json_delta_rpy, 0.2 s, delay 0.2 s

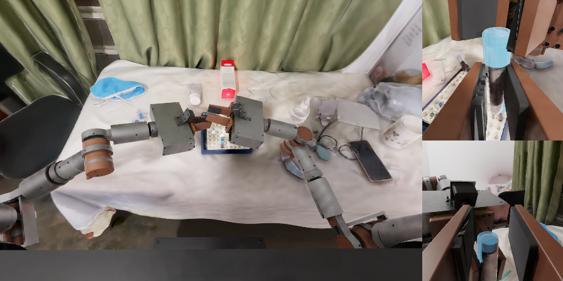R 518 -7 211, 11 97 23, 99 -11 -1, 24. L 511 12 177, 36 -90 -27, -93 -37 0, 12. Base. Head 0 58. Camera 154 1 646, 53 -1 -85, 0 -100 1

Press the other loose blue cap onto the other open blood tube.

{"right": {"position": {"x": 4.1, "y": -21.4, "z": -4.3}, "rotation": {"roll": -2.4, "pitch": 0.9, "yaw": -1.6}, "grip": 0.36}, "left": {"position": {"x": 0.1, "y": -1.5, "z": -15.2}, "rotation": {"roll": -0.5, "pitch": -0.3, "yaw": 0.0}, "grip": 0.00}}
